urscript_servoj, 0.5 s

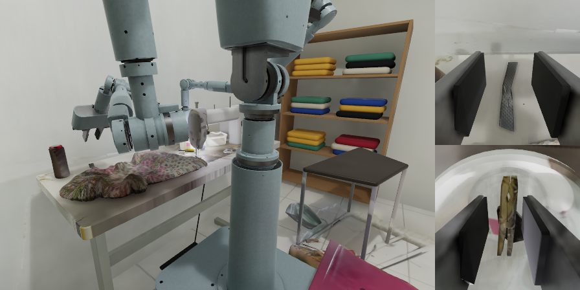R joints 140 -91 -112 -46 16 94 -15, 562 -188 44, 0 1 -100, 52 -85 -1, 26. L joints -89 -96 119 -103 29 62 -30, 614 271 145, 74 0 -67, 0 -100 0, 38. Camera -337 578 343, 63 -73 -26, -75 -66 0
servoj([2.4404, -1.5928, -1.9462, -0.7961, 0.2753, 1.6322, -0.2672]) # right
rq_move(178) # right
servoj([-1.5467, -1.6729, 2.0718, -1.8000, 0.4977, 1.0829, -0.5224]) # left
rq_move(145) # left

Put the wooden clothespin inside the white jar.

servoj([2.4468, -1.5885, -1.9392, -0.8576, 0.2761, 1.6935, -0.2587]) # right
rq_move(180) # right
rq_move(144) # left
